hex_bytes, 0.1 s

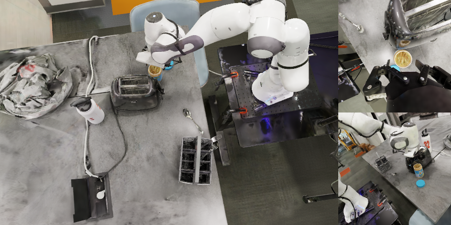R -70 1281 593, -3 98 -19, -95 3 30, 88. Camera 1423, 0 97 26, 100 0 0

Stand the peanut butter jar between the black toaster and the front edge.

7F2800843800800800000
